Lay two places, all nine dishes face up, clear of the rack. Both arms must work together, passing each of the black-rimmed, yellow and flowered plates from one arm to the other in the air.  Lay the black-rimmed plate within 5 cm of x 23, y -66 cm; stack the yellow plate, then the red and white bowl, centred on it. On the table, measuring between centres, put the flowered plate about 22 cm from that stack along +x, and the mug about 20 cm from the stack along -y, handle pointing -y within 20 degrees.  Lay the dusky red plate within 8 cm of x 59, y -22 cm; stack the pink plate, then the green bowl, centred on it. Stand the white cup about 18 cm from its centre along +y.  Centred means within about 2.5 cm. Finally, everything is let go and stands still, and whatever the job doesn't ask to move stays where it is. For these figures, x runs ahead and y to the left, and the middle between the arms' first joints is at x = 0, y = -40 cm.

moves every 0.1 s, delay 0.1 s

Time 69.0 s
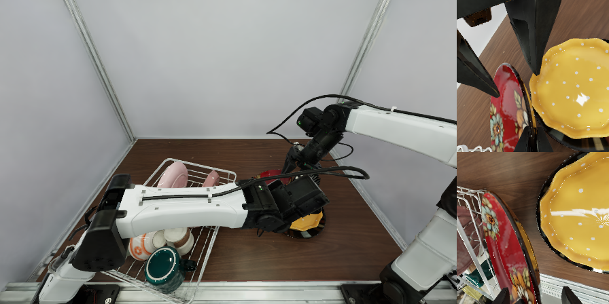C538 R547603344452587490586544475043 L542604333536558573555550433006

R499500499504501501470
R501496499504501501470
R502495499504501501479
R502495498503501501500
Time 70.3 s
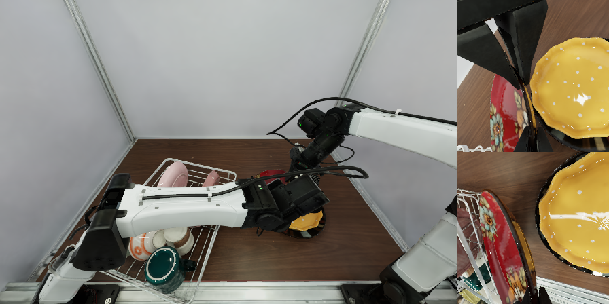C538 R547603344453588494586545476005 L541604333535558573555551434006

hold
L502499500
L502499500
L502499500
L502499500
L502498500
L502498500
L501499500
L502499500
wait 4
L501499500500500499527
L501499500500500499527
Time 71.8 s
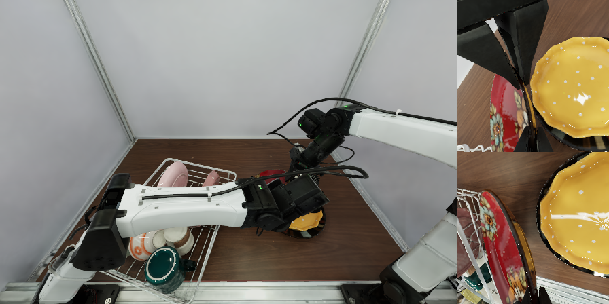C538 R547603344452588494586545476005 L541603334535558573555551434007

L501500500500500499524
L495510499499500504500
R502500501 L491515498498501507500
R502501501 L491515498498501507500
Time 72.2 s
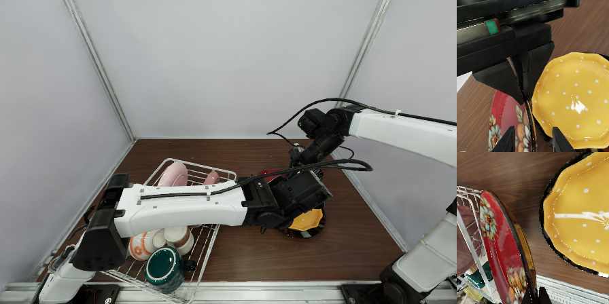C538 R546603343450587493585547476005 L544600334539554574559547434032

R502501501 L491515498498501507500
R502501501 L489507490498500506500
L487496484498500504500
L482486476497500501500
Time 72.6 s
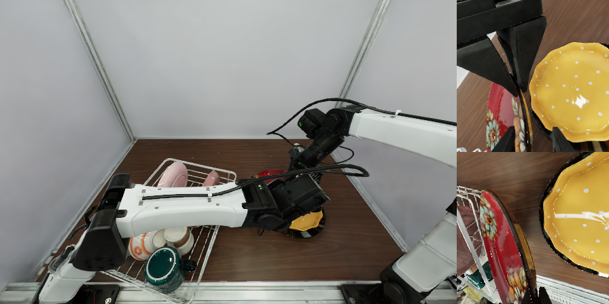C538 R546603343450587493585547476005 L542603333536557573556550433032

L477477468495499498500
L471477464492498496500
L467481465488496495500
L469492472487495496500
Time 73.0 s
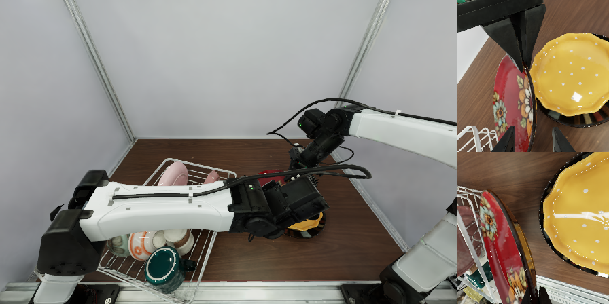C538 R546603344451587493585547476005 L535597325537560571555547431032

R505503507501501501496 L466502474485494497540
R508505514501503503496 L464509474484493498540
R510507520502505505496 L460512471482493499540
R514511528504507507496 L459508470482493498522
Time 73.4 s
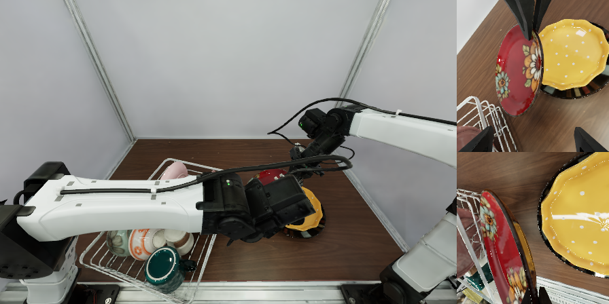C538 R547603345451587495585547474005 L525595318535568564560536429074

R513515531505507510496 L458506471482492497516
R513517531505506511496 L457508471482491498505
R506512524504503510496 L470508478486493499500
R505512526505503510496 L470511478486493500500
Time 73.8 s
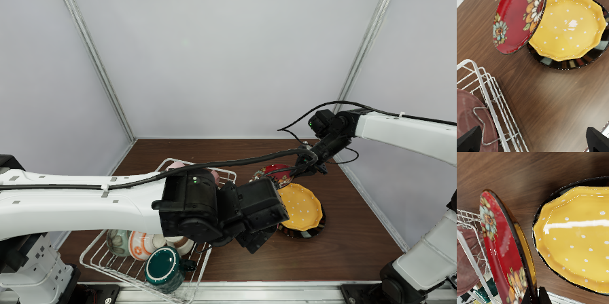C538 R554606353447585504580551468005 L512595311533576556566523429092

R505515528506503511496 L467514478486492501500
R509519531506504512496 L459517475484491502500
R508517526505503510496 L468511479488493502500
R507517528506503510496 L468510479488492501500
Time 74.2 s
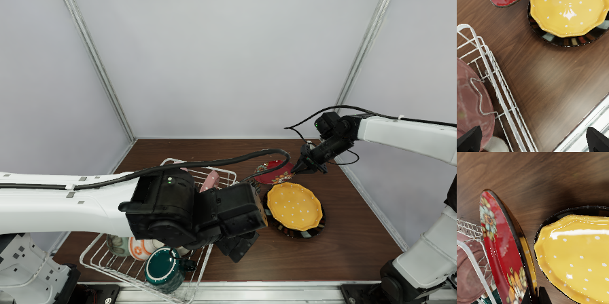C538 R557610360442581511574557465005 L502597306530582548571514431092

R506516529508503511496 L466512479487491502500
R508518532509504512496 L458518476486490504500
R507516527507503510496 L467513481488492504500
R507516528508504510496 L467512480489491504500
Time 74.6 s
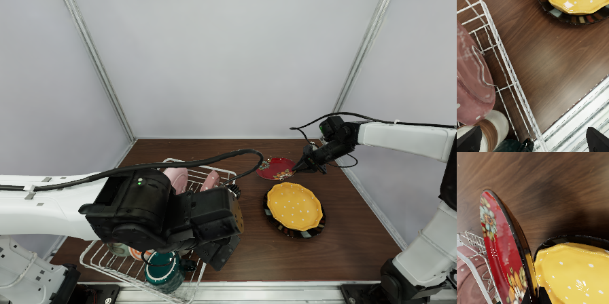C538 R562615368439576519568564464005 L490598300526588540576506436092

R506516529509504511496 L465514480488490504500
R507519532510505513496 L457519477487489506500
R506516527508505511496 L465515482489491505500
R506516528509505511496 L465513482489490505500
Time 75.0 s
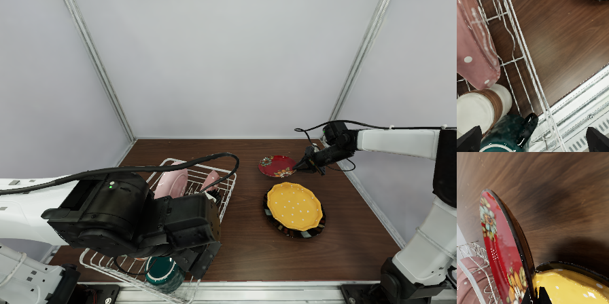C538 R566621375436572527562570464005 L480600295522592533582501442092

R505513527510504511496 L465515482489490506500
R505514528511504511496 L461519481489490507500
R506514525509504510496 L465516482490491507500
R505512522509504510496 L470514484492492506500
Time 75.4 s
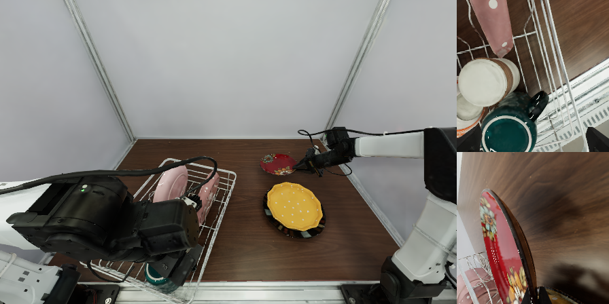C538 R568626381434566535556575465005 L470602291519595527586497449092

R503508519509503509496 L475513487493493506500
R502506517509502509496 L478514488494493507500
R502505514508501508496 L481512490495494507500
R502504512507500508496 L484510491495495507500
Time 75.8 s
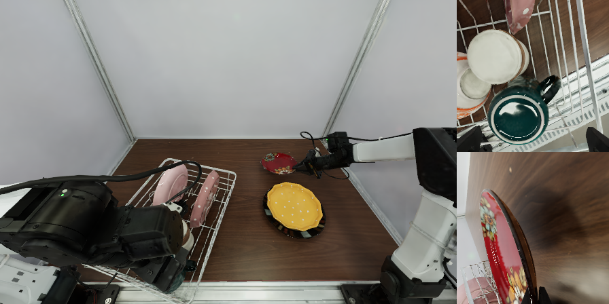C538 R570629384433562541552579466005 L465604289516596523589496455092

R501504510506500507496 L484510492496496506500
R501504509506500507496 L485510493496497506500
R501505508506500506496 L484510493496497506500
R501505508506500506496 L486509493497497506500
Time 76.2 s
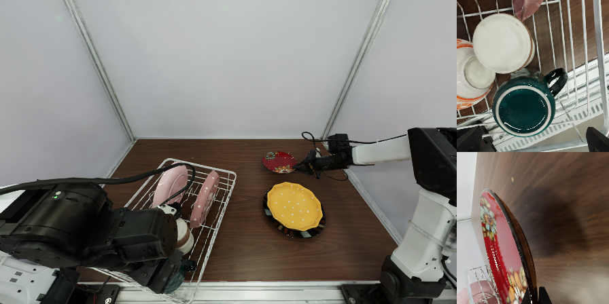C538 R570630386432559544549581468005 L462605287515597520590495457092

R501503507505500505496 L488509494497497506500
R500501506505499505496 L491508496498498506500
R499499504504499505496 L493508496498499506500
R499500503504498504496 L494508497499499506500
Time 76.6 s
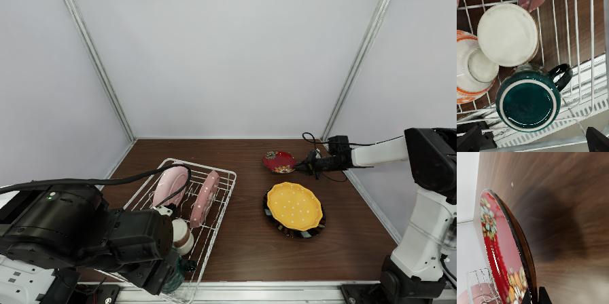C538 R571630388432557546548582468005 L460605287514597519591495459092

R499501502503498504496 L494508497499499506500
R499502502503498504496 L494507497499499506500
R499501502502499503496 L495507498499500505500
R499500501502499502496 L497507498499500504500
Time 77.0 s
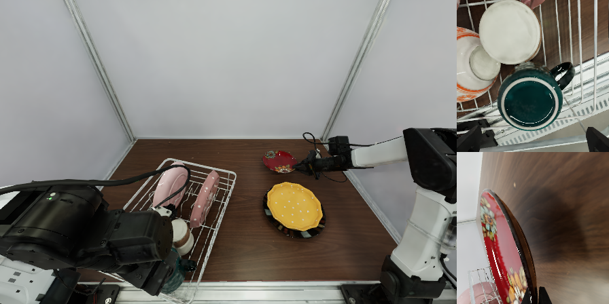C538 R571631388430555546546583469005 L459605286511598519591497460092

R498498501 L498505499
R499497502 L500502499
hold
hold
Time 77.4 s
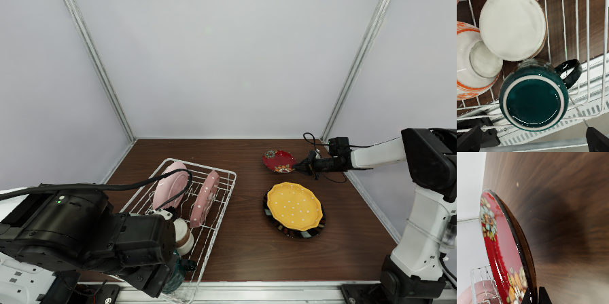C538 R570631388429554546545584471005 L459607286509598518592499460092

hold
hold
L502512503
L503525506
L504535508
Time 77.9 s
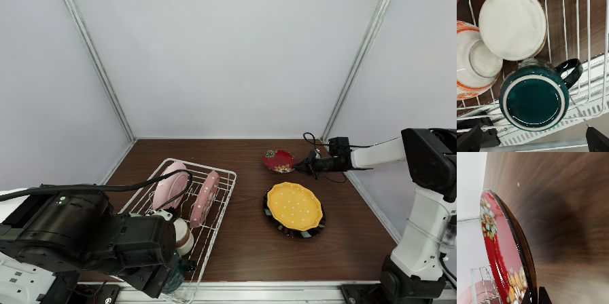C538 R570631388429553546545585472005 L458610286507598518592501460092

L508536509501500498500
L513530510501500496500
L511528510502500497500
L503529510
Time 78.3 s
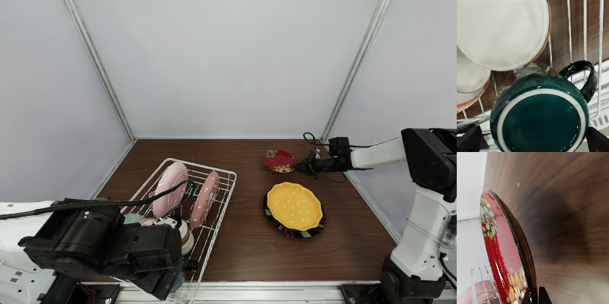C538 R570631388429553546545585472005 L459618286509598517592499460092

L505521510
L509509509502501496500
L509503508502501496500
L507500507502501497500
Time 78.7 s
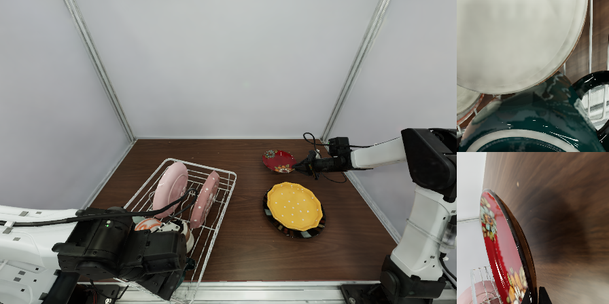C538 R570631388429554546545584471005 L459625288506598517592501461092

L506500506502501498500
L505500505
L504500505
L504499505
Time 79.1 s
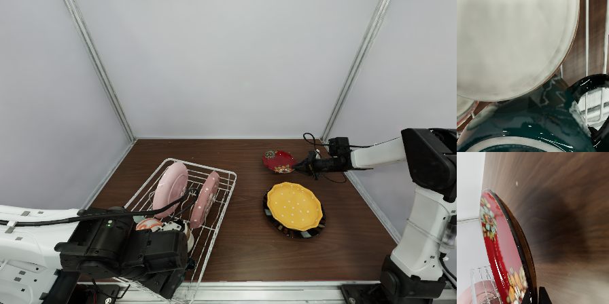C538 R570631388429554546545584471005 L459625288507598517592500461092

L502499504502500498460
L502499503501500499460
L501499502501500499460
L501499501501500499460
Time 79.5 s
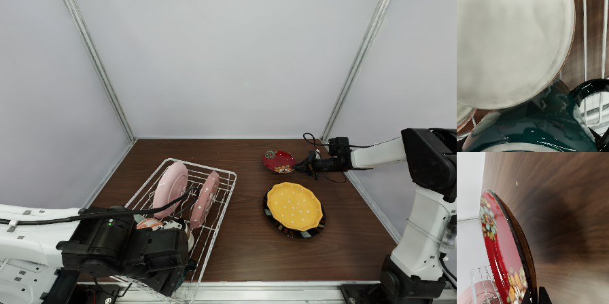C538 R570631388429554546545584471005 L460625289508598518592500460085

L501499501501500499460
R500507501 L501493501
R500516501 L501487501
R499521501499500499496 L501472501
R499523501 L501458501
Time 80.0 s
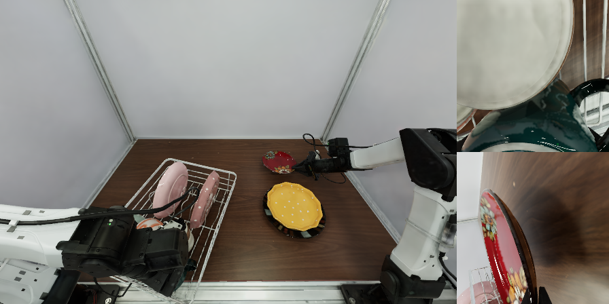C538 R571634388429555545545584470005 L459625289507598518592501460085

R499517500 L502456501
R498512501 L504452502500499498490
R498510500502499499496 L501451502498498499490
R498509499 L499459501
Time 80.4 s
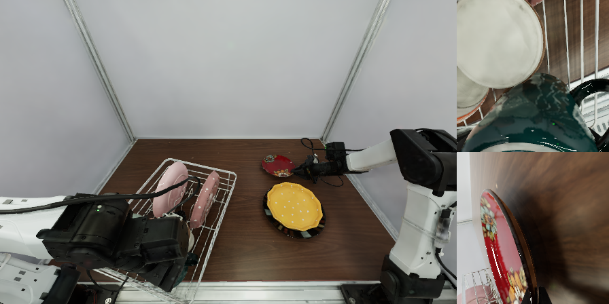C538 R571638389430556545546583468005 L462613290509598518592499460085

R497510498 L505458502495497498490
R497509498 L508462502491497499490
R497509498 L514457503488495498490
R497507498502499499514 L522455507486494494490
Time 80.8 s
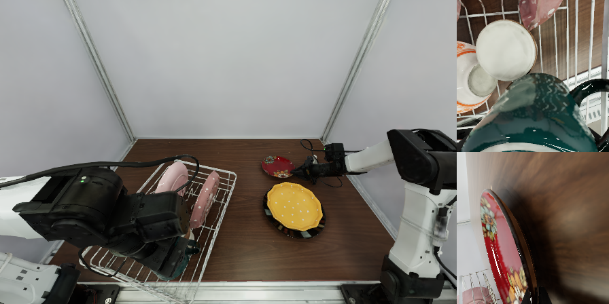C538 R571640389430556545546583468005 L465603292511598516593495464085

R497505498502499499508 L524458506485494492490
R496504497501499499507 L522464505484495492490
R497506495499499499507 L523466507483495491490
R497506494499499499509 L526466508482495489490
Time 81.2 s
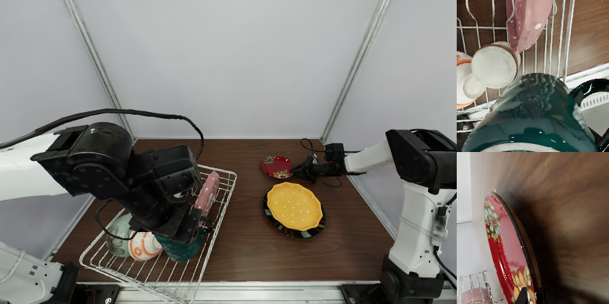C538 R571640390431555546546583470015 L474591299518598506595484475085

R497506494499499499506 L520471504485497490490
R503501490 L521471506485497488490
R510497485 L522470507485497487490
R510497484 L520473504487498488490
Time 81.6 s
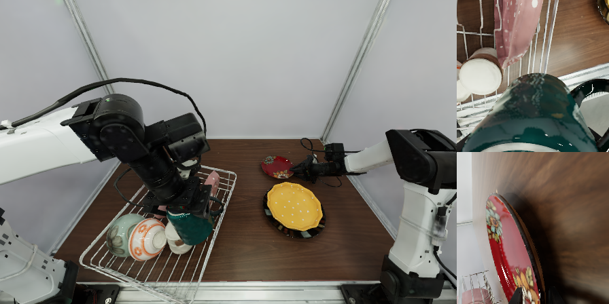C538 R571640390431555547546584471021 L479586305525597499595475483085

R508485478502498500500 L524472510487496486490
R506473475506498500500 L524472511486496485490
R503473477506498500500 L522473506487498486490
R494466480511497500500 L523473510488497484490
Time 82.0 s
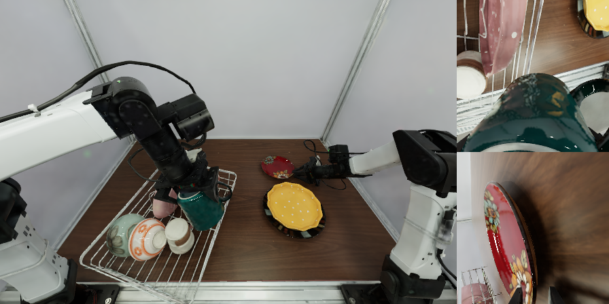C538 R573637385430555546547584472021 L485581312533594493594466492085

R486465482514496500500 L522474509487497484490
R484470480513496500500 L522473507488498484490
R478466479515496501522 L524473510488497483490
R473462480517495501522 L523475510488497483490
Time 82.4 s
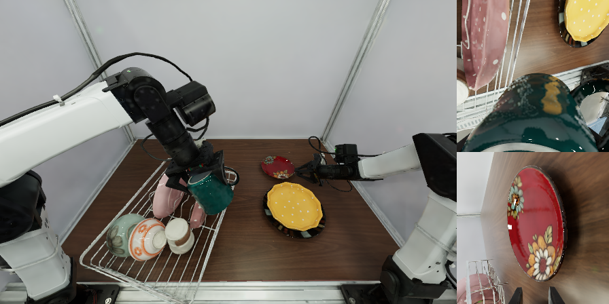C538 R571629380429549551547586482025 L490578319542590489591458500085

R471462477517496502515 L524474511487497482490
R471461476518496503500 L526475513487496481490
R473462477519497503500 L528475514487496480490
R476465477519498503500 L528475514488496480490
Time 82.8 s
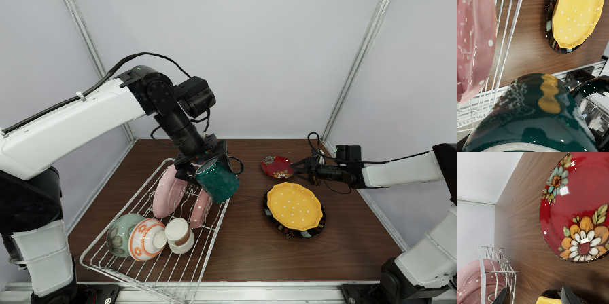C538 R561617372424538553545589502043 L494577327551585484586450511085

R476465476519499504500 L530475514488496479490
R476465476519499504500 L530475516488496478490
R477466476519499505500 L529475515488497478490
R476466476519499505500 L530476516487497478490
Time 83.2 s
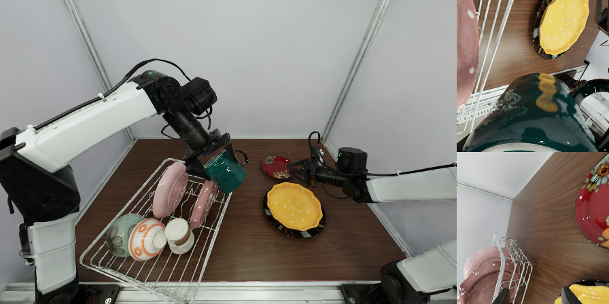C538 R554610365421527554542589517043 L498578333558579482581445521085

R477467475519499506500 L531477516487497478490
R478468476519500506500 L530477514487498478490
R478467476519500508500 L530478512487499478490
R477466476519501509500 L529479512487499478490
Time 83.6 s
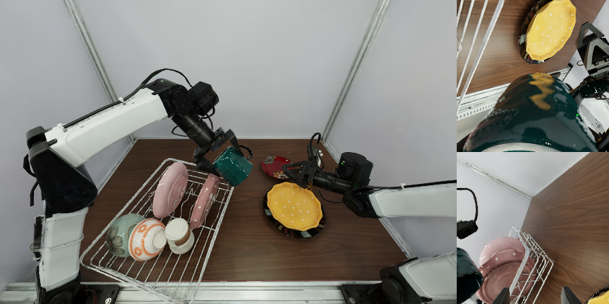C538 R545601356416514553536587534043 L503581341567572479574441532085

R478467477518501509500 L528479511487500478490
R478465476517502511500 L527481510486500478490
R480465477517502512500 L525484508486501479490
R483467478515503512500 L523486505486502481490
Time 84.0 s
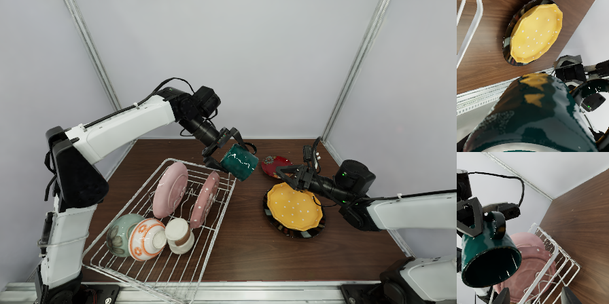C538 R535593347413497549526582551043 L509583348575561477565437543085

R488472483512504510500 L521485502488503482490
R493477488509505509500 L518484500489503483490
R497482490507505508500 L516482497489504484490
R498486491505504508500 L514480497490504484490
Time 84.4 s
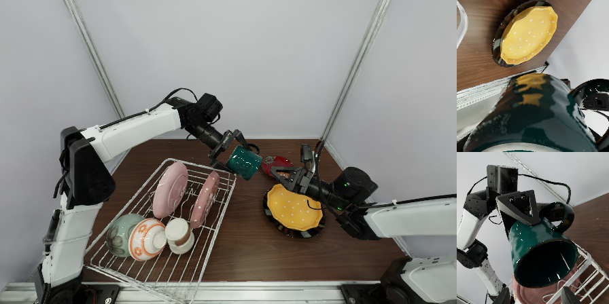C538 R529585341413485546518578560043 L512587352579555475560438551085

R499489492504504507500 L513480496491505485490
R499492494503504506500 L511480495492505486490
R500496495501504504500 L510480494493506486490
R500499496500504503500 L509480494493506487490
